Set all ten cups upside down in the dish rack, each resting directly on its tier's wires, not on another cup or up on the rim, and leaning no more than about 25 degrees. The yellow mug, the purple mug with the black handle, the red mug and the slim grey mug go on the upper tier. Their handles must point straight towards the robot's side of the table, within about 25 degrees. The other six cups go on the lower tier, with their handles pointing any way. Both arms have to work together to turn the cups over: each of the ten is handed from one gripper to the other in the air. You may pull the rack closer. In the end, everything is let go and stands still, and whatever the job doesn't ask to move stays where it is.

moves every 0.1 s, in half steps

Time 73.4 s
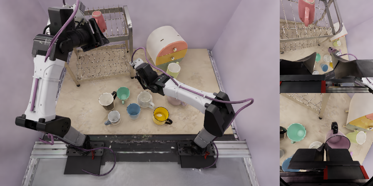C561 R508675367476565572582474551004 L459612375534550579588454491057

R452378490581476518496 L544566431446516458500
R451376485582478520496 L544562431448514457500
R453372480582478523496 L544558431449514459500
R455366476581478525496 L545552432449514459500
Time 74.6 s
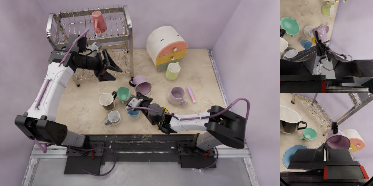C561 R498670345442506581559435547004 L475637351574560529557420518057

R486384466546490533496 L523504472475508475500
R489402471538492528496 L519500477479506480500
R488414472532492525496 L515500479480506482500
R488422472529490524496 L514500480481504484500
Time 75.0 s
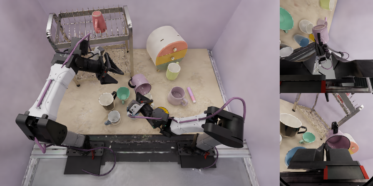C561 R497666342440495580560432541004 L477638348579557523553418522057

R489424471528490523496 L514502480482504485500
R488428470528490523496 L514504480482504485500
R488428472525490522496 L511500484486504488500
R486428478521490522496 L509496488487502489500
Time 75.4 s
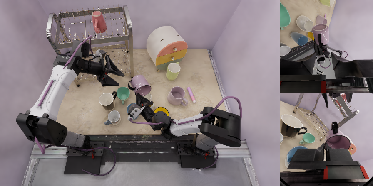C561 R497665340438490578559429538004 L478640347582554519549417526057

R490430483518492522496 L506494491489502493500
R488432484516492523496 L506494491489502493500
R488434484514492522496 L506494491490502495500
R488438484513492520496 L505496492490502495500
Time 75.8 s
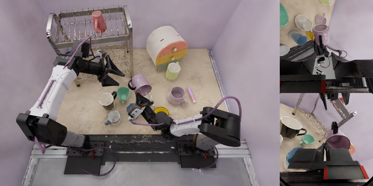C561 R497663339438487577561429537004 L479639346583553518548416526057

R490442487511494519496 L503496493490500495500
R492448491510494517496 L502498496491500496500
R494454494509496515496 L502500496492500498500
R495464496506496513496
